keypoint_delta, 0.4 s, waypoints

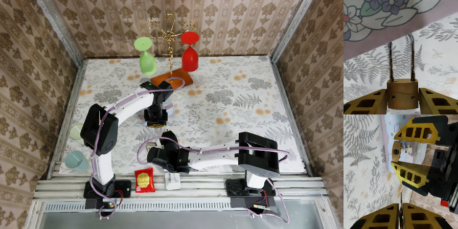R -37 825 372, -16 44 89, -20 -89 40, 2. L -87 865 435, 2 100 -8, 100 -2 4, 28. Camera 938, -2 87 49, 100 3 0

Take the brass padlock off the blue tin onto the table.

R456509491515495504518503501 L494498494467499482523497484
